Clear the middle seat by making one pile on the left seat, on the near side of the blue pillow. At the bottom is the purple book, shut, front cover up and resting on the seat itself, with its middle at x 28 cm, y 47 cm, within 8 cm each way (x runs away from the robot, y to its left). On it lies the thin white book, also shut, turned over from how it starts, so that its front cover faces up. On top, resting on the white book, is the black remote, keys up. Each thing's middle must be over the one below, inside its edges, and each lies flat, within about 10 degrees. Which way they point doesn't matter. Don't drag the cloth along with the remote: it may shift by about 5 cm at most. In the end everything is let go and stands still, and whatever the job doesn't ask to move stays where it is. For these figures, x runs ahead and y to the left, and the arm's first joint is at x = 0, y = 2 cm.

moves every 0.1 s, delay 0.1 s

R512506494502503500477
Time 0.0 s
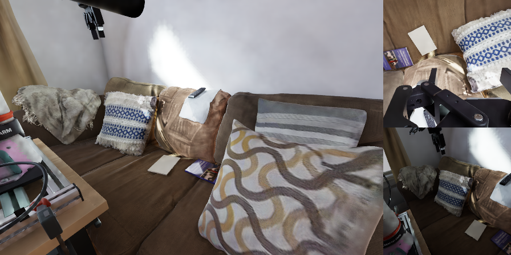C524 R399482448507599508430499571087e355409329

R524513487503506501477
R524512487503506501480
R530516483504507501491
R531517481506508500500
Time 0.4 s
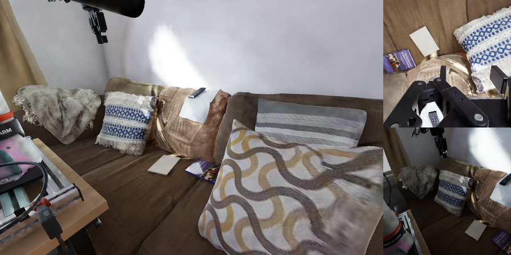C524 R405486445506599508434497575064e355409329

R535520478507509500500
R529517480506507500500
R528519480506507500500
R528521480507507501500
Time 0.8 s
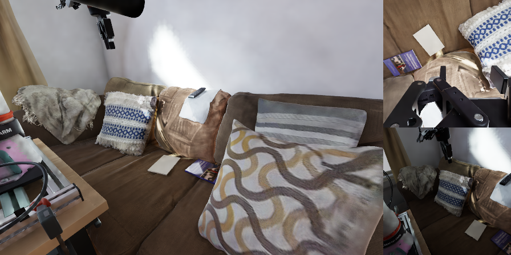C524 R415493440506599512441494580064e355410328

R530525479508508501500
R525521482507506501500
R525522482507507501500
R525523482507507501500
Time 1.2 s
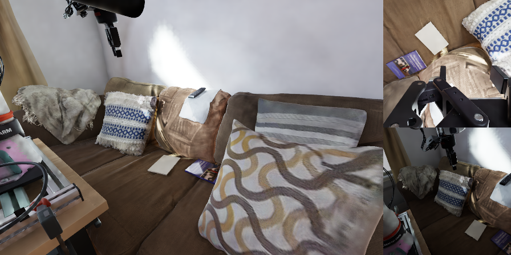C524 R423500436506599516447490584064e355410327

R529527481507508501500
R525523483506506501500
R525526484506507501500
R526528486507507501500
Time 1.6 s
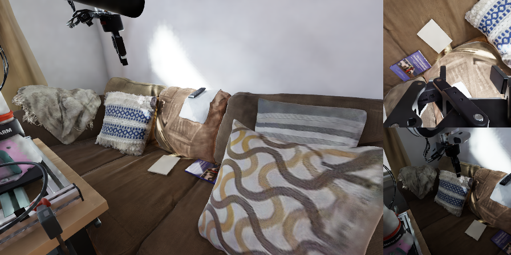C524 R430508430507598520455485588064e356409328

R529532485507508501500
R526528487506507501500
R526530487505507501500
R527531488506507501500
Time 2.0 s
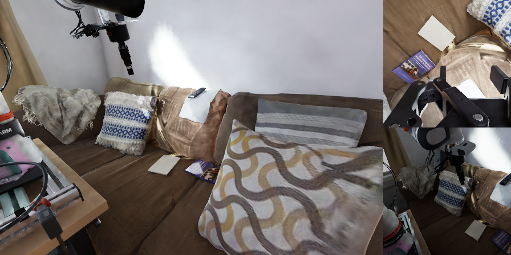C524 R437516426507597524462480590064e359409330

R530534486506508501500
R526529487505507501500
R527531487505507500500
R528533488505507500500
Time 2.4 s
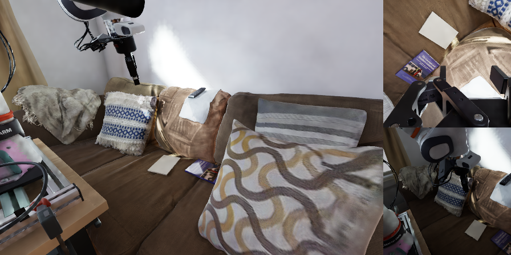C524 R444526423508596528470475592064e365408334

R530536486505508500500
R525531489504507501500
R525533490504507501500
R525534491505507500500
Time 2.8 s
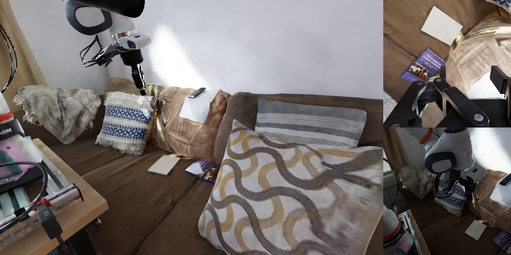C524 R451535418509594532479471593064e372407340

R528537491505508500500
R525532492504506500500
R528533492503506499500
R532534493503507499500
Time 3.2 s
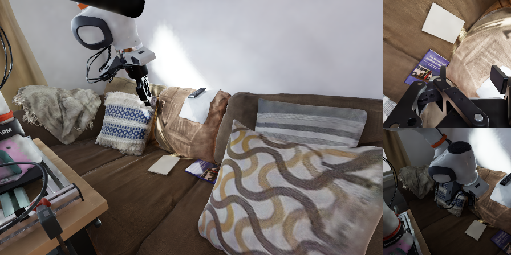C524 R456545414510593536487465593064e380408348

R535537493504508499500
R532532494502506499500
R534535494502506499500
R534536495503507499500
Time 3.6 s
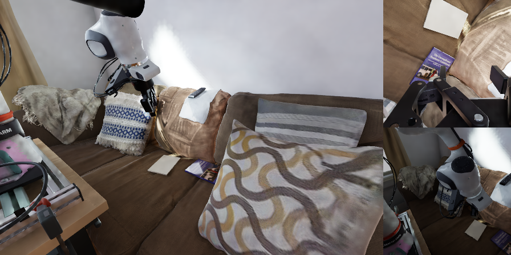C524 R462555411513591538495462592064e388411358

R535540494505508500500
R532534494504506500500
R534536493504506500500
R535537494505507500500
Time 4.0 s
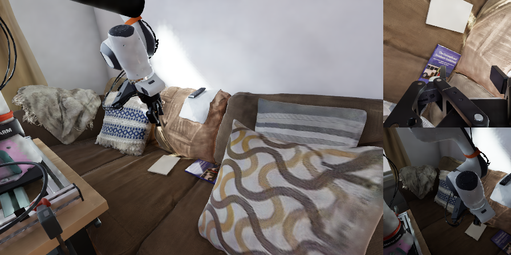C524 R468565408515590541503459591064e396416368

R536540493506508499500
R532534494505507499500
R533537493504507499500
R533538494504508499500
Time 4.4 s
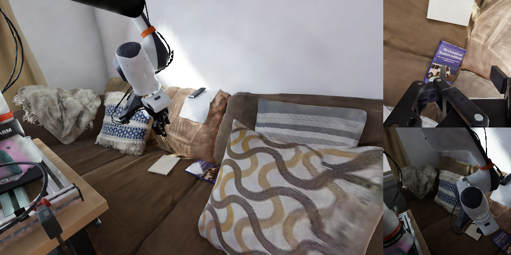C524 R475575406517588543511455588064e404423375

R535541494505509499500
R531535494504507499500
R532538493504507499500
R533539493505508499500
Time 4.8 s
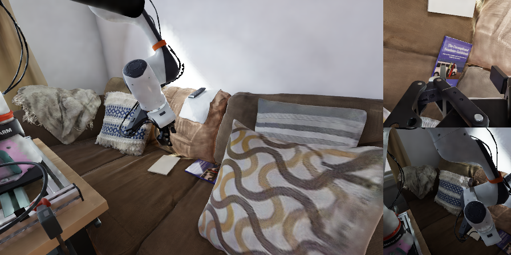C524 R481586404519587545519451585064e412432380

R535542494506509499500
R531536494505507499500
R531538494504507499500
R532540496504508499500
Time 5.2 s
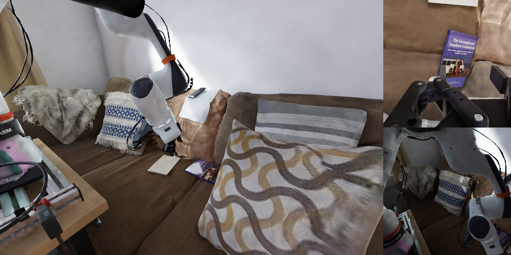C524 R487596401522585548526448581064e420441384

R533543497505509499500
R529537498505507499500
R528540500505508499500
R528540502505508499500
